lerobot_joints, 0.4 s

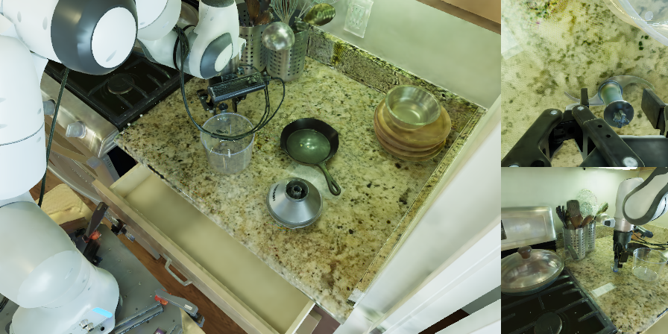R joints 4 25 9 -122 -5 146 -49, 562 127 46, -1 1 -100, -91 42 1, 55. Camera 60 -422 852, 42 38 -83, 67 -74 0
{"j1.pos": 3.7, "j2.pos": 24.6, "j3.pos": 8.6, "j4.pos": -121.9, "j5.pos": -5.1, "j6.pos": 146.4, "j7.pos": -49.2, "grip.pos": 63}

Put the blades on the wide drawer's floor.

{"j1.pos": 4.0, "j2.pos": 24.2, "j3.pos": 8.5, "j4.pos": -122.1, "j5.pos": -5.1, "j6.pos": 146.3, "j7.pos": -49.3, "grip.pos": 63}
